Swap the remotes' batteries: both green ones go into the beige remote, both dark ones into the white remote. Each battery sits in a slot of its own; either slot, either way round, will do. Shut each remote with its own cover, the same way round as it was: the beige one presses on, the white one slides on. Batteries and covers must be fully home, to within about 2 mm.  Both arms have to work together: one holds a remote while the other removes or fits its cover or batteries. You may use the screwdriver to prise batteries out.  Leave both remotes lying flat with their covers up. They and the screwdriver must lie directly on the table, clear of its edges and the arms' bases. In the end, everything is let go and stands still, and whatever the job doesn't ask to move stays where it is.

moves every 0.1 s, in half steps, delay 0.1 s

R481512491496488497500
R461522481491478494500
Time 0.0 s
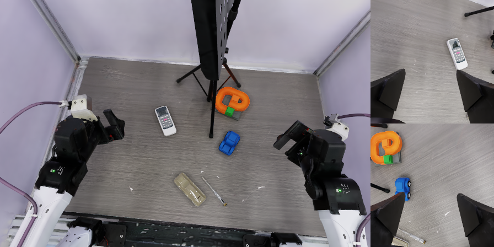C567 R584671306525564573585522452087 L438674324509547588596473504087

R440536469485466491460
R428538461483456491460
R428542457482454489460
R431544453482452489486
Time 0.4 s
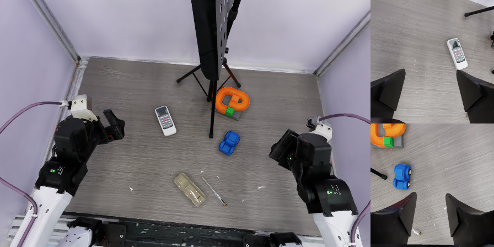C567 R576676303516568571592517464048 L438674324509547588596473504087

R429546453480452486491
R429546453480452486500
R431546455480452486500
R433548456480452486500
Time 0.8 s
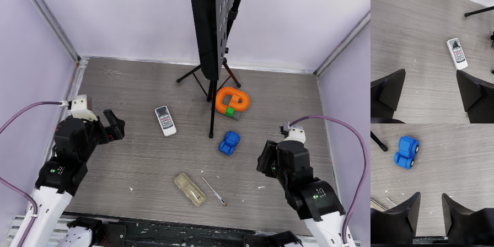C567 R564683296503575567598509485037 L438674324509547588596473504087

R435550456480454486500
R433554456478452486500
R433556456478452486500
R435556454478454486500
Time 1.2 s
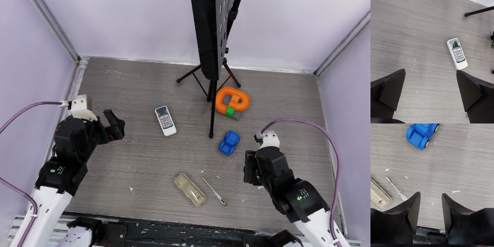C567 R553690291492580559600504508037 L438674324509547588596473504087

R435556454478454488500
R435556456480454488500
R436558458480452488500
R438554462482454489500
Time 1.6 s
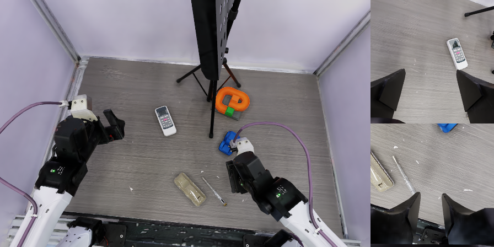C567 R543698284485587547595500531037 L438674324509547588596473504087

R452538475487466494500
R456532482491470496500
R462528485492474497500
R462528485494474497500
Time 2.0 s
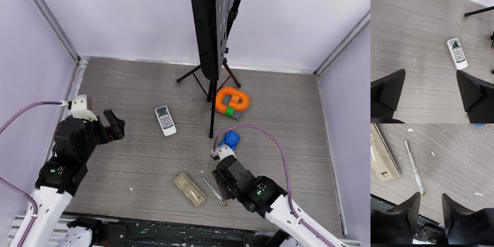C567 R536704279482591536589499546037 L438674324509547588596473504087

R466528486492476497500
R477518490496482499500
R483516493496484499500
R485516493498486500500
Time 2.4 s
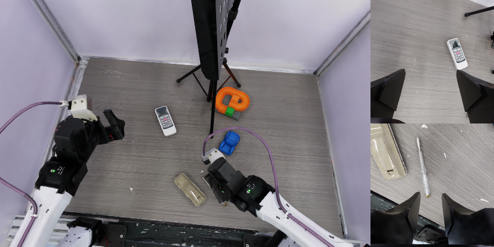C567 R532708277480593531584500554037 L438674324509547588596473504087

R485520493496484499500
R485522491496484497500
R485522493496484497500
R485520493496484497500
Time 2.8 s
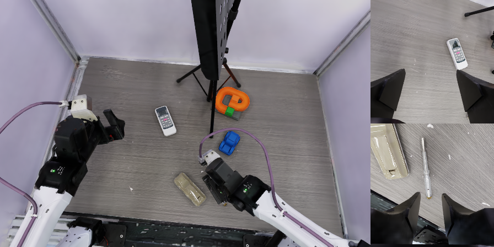C567 R531710277480594529581500559037 L438674324509547588596473504087

R487516494496488499500
R491510494498492500500
R495506495498494500500
R495504495
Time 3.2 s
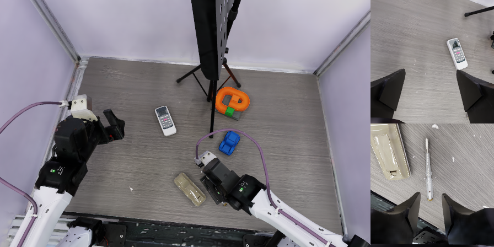C567 R529712276479594527579500561037 L438674324509547588596473504087

R496504497
R496504497
R496504497
R496502497
hold
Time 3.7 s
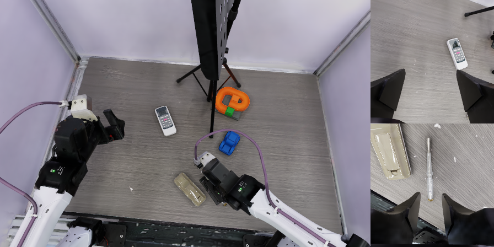C567 R529712276479594526578500563037 L438674324509547588596473504087

hold
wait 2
R502512498
R503524496
R503536492500498500500
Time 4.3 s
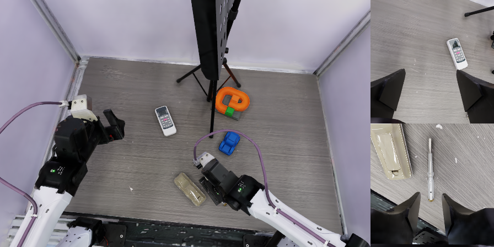C567 R529713276479594526578500563037 L438674324509547588596473504087

R503540492
R498534498
R496528501
R493518505
